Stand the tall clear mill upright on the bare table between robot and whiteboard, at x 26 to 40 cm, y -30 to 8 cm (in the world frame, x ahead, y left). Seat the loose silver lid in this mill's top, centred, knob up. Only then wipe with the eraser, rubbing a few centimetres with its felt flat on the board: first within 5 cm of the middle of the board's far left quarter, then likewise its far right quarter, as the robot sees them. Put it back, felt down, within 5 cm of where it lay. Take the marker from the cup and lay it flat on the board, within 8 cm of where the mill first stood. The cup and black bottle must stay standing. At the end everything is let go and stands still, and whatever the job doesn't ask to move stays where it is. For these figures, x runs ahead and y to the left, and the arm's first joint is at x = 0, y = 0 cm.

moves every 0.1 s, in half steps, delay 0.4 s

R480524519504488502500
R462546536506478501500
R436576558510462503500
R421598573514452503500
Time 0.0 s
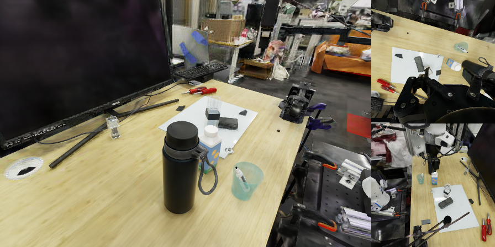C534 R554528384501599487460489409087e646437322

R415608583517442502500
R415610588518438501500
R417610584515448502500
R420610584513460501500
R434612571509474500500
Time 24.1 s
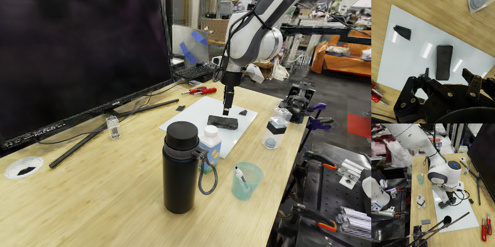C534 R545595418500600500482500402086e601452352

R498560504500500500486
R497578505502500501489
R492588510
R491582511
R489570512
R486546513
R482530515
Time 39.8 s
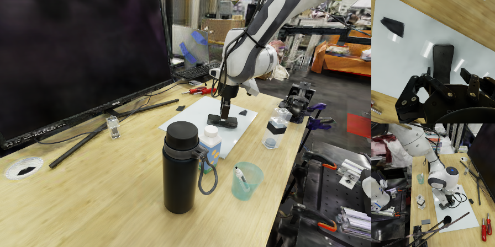C534 R542602414498600502484501401072e599455354

R516424322501480510489
R514426325501480510493
R512426329501480510488
R511426330502480513493
R510428332502480513489
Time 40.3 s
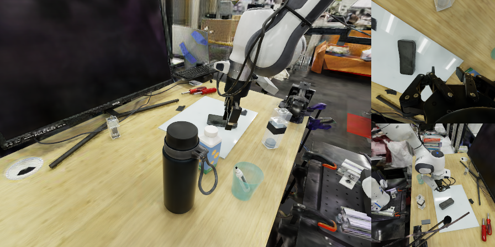C534 R540590382493600499497499400058e613443339

R510428332501480514494
R507454346499484513491
R503480362499486511500
R504492411498492508500
R504498452
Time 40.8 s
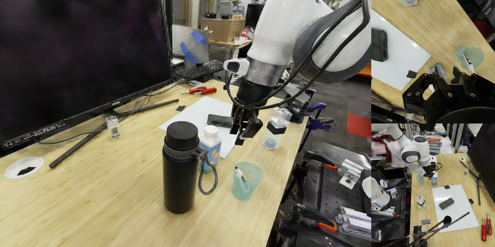C534 R539580350488599499511500401039e627438326

R502494483
R500492496
R500490496
R500490496
R500490496
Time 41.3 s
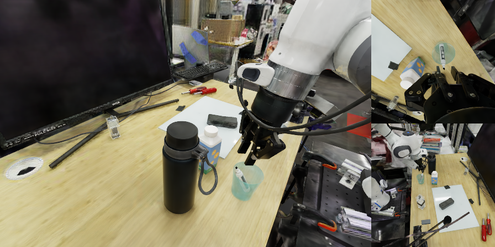C534 R540579333484599498518501402035e634437321

R502490496
R502492496
R504496500
R504498500
R504500500
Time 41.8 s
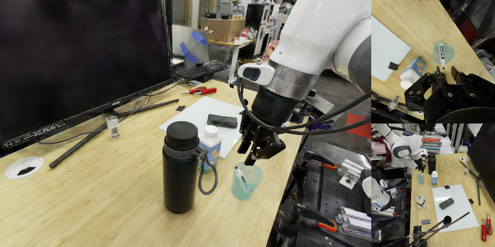C534 R539578333483598497516500401035e634437321

hold
hold
hold
R493532501499490497500
R486564501501480498500
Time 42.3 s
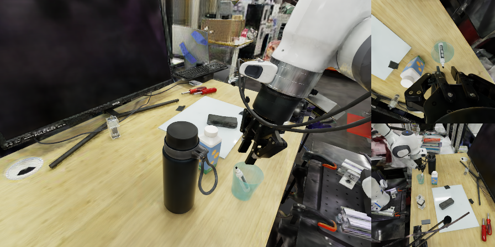C534 R540577333482598497517500401035e635437321

R483572502501484498500
R478570502500490500500
R476560503
R471548502
R471532502
R473522503
